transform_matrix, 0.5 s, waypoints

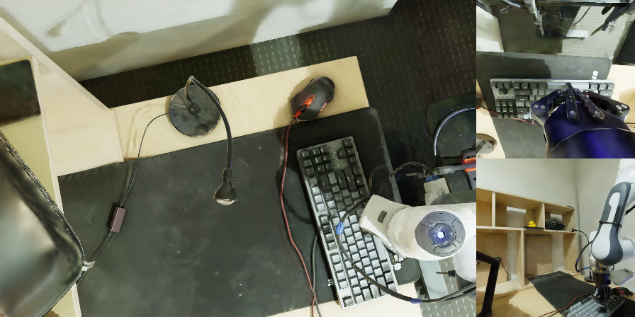R 388 -34 55, 0 0 -100, -1 100 0, 0. Camera 674 -123 1231, -2 -12 -99, -97 25 -1
matrix: -1.000 -0.013 0.002 0.388 -0.013 1.000 -0.003 -0.034 -0.002 -0.003 -1.000 0.055; gripper: 0.000

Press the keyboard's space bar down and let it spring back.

matrix: -1.000 -0.012 0.001 0.388 -0.012 1.000 -0.004 -0.032 -0.001 -0.004 -1.000 0.037
